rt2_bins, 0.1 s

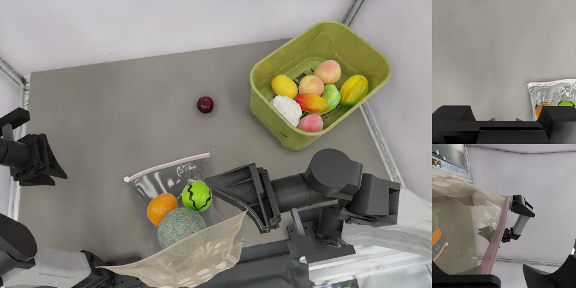R 107 -14 342, -3 99 -12, 0 12 99, 70. L 245 364 142, 5 -31 -95, 18 -93 31, 36. Camera -10 10 826, 37 -8 -92, -19 -98 1

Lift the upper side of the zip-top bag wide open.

0 136 118 126 127 130 126 8 126 125 127 127 123 121 2
